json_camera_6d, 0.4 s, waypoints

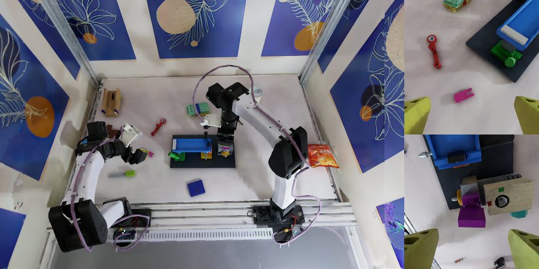R 100 3 901, 2 51 86, 20 -84 50, 69. L -256 46 914, 55 -7 83, 67 62 -40, 85. Camera 949, -2 -51 -86
{"right": {"position": [0.100, 0.003, 0.901], "rotation": [-0.979, -0.163, 0.126, 0.205, -0.842, 0.499], "gripper": 0.069}, "left": {"position": [-0.256, 0.046, 0.914], "rotation": [0.492, -0.778, -0.391, 0.672, 0.625, -0.398], "gripper": 0.085}}

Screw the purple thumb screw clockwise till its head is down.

{"right": {"position": [0.102, 0.015, 0.925], "rotation": [-0.975, -0.195, 0.103, 0.220, -0.842, 0.493], "gripper": 0.070}, "left": {"position": [-0.256, 0.045, 0.914], "rotation": [0.492, -0.778, -0.391, 0.671, 0.625, -0.398], "gripper": 0.085}}
